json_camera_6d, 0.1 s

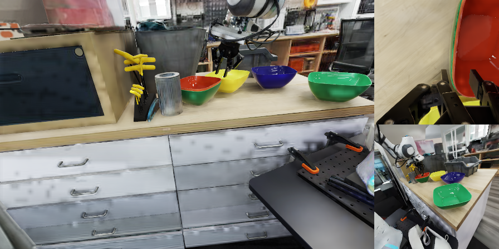R 145 -219 763, -18 78 59, -82 -45 34, 34. Camera 311, -8 -88 -47
{"arm": {"position": [0.145, -0.219, 0.763], "rotation": [-0.537, 0.426, -0.728, -0.824, -0.451, 0.344], "gripper": 0.034}}

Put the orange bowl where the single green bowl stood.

{"arm": {"position": [0.142, -0.204, 0.775], "rotation": [-0.543, 0.434, -0.719, -0.817, -0.471, 0.332], "gripper": 0.034}}
